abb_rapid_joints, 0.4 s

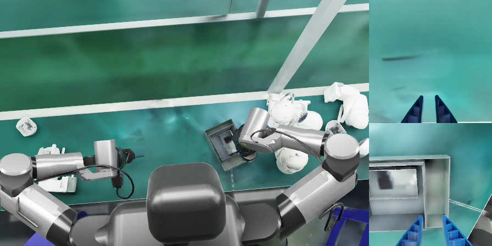R joints -76 -81 89 -121 101 -64 -139, 285 -256 133, -1 0 -100, -94 -35 1, 22. L joints -71 71 -94 -127 -134 -60 1, 326 218 94, 26 0 -97, -1 100 0, 13. Camera 20 -33 1331, 32 -1 -95, -8 -100 -1
T_ROB_R: MoveAbsJ [-75.7,-81.5,88.8,-121.0,100.5,-64.1,-139.0], vmax, fine, tool0;
T_ROB_R: g_MoveTo 21.6;
T_ROB_L: MoveAbsJ [-70.9,70.7,-93.6,-127.3,-133.7,-59.9,0.6], vmax, fine, tool0;
T_ROB_L: g_MoveTo 12.6;

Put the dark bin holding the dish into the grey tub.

T_ROB_R: MoveAbsJ [-77.7,-84.4,87.6,-123.5,98.1,-65.9,-139.8], vmax, fine, tool0;
T_ROB_R: g_MoveTo 22.2;
